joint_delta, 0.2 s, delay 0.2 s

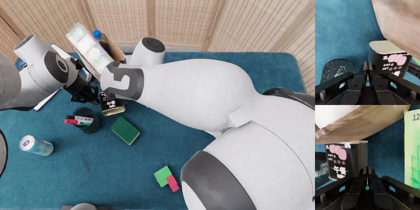R joints 27 26 8 -119 33 145 -56, 467 131 81, -14 35 -93, 27 -88 -38, 1. L joints 7 14 1 -135 -29 132 -32, 453 255 82, -16 -39 -91, 35 -88 32, 1. Camera 152 -12 847, 36 2 -93, 5 -100 0

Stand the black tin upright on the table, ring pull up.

R516457499485489485533499 L481458488489511463462499
